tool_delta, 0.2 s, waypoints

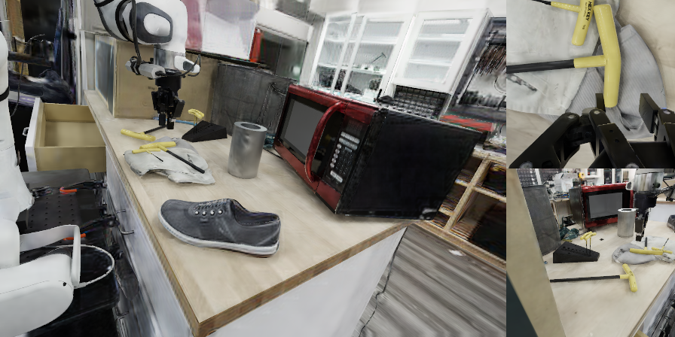R -243 213 782, 1 100 0, -79 0 61, 40. Camera 311, 7 37 93, 98 -19 0

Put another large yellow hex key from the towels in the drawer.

R500500540500501500501
